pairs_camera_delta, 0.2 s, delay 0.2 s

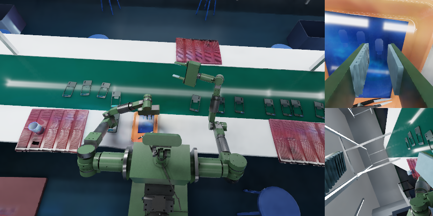R 86 -252 1142, -92 -31 25, -9 77 63, 86. L -100 73 1351, -3 50 87, 100 -3 5, 23. Camera 1247, 2 -50 -87

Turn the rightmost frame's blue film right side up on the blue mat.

R: position x=-2 y=+1 z=+1 rotation rx=+0.0 ry=+0.1 rz=+0.0 | L: position x=+0 y=+2 z=+4 rotation rx=+0.0 ry=-0.2 rz=-0.4 grip=-7
